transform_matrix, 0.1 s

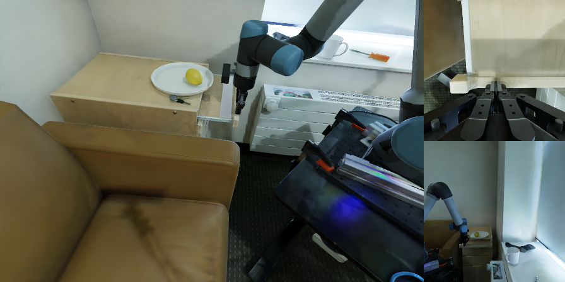R 486 92 -14, 1 1 -100, 64 -77 0, 1. Camera 121 629 469, 47 -51 -72, -69 -72 6
matrix: 0.766 0.642 0.005 0.486 0.642 -0.766 0.005 0.092 0.008 -0.001 -1.000 -0.014; gripper: 0.001

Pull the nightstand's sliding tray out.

matrix: 0.768 0.641 -0.005 0.469 0.641 -0.768 0.002 0.079 -0.002 -0.005 -1.000 -0.016; gripper: 0.000
